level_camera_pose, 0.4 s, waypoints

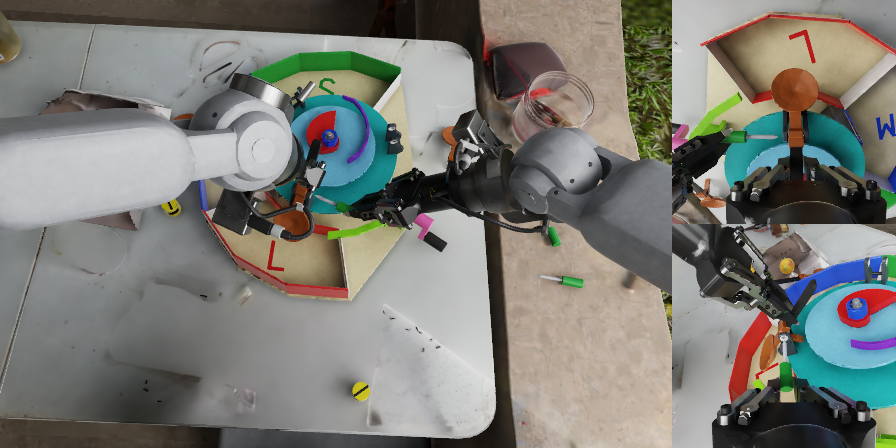R 23 764 324, -77 63 9, 39 36 85, 14. L -42 746 374, 16 93 34, -91 0 42, 14. Camera 896, 0 93 37, 100 0 0
R506691331423563509539536585014 L489686343516593534409500542014

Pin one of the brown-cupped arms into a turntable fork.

R505691331423564504539541583000 L489686343516593534409500542000
